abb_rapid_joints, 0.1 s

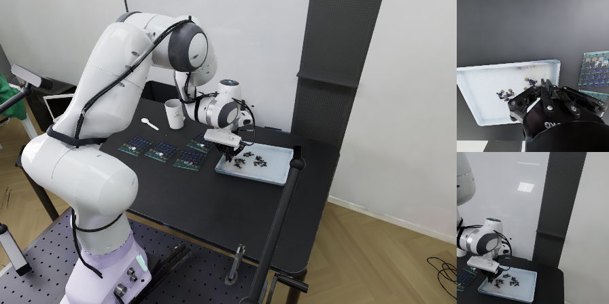R joints -8 45 2 -110 -1 155 -6, 602 -57 45, 0 1 -100, -1 100 1, 9. Camera -285 -437 862, 71 31 -63, 39 -92 -1
MoveAbsJ [-7.9,44.6,2.3,-110.3,-0.7,155.0,-6.4], vmax, fine, tool0;
g_MoveTo 8.6;

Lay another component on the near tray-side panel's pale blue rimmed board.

MoveAbsJ [0.6,39.0,2.0,-119.8,-1.6,158.7,0.9], vmax, fine, tool0;
g_MoveTo 0.0;
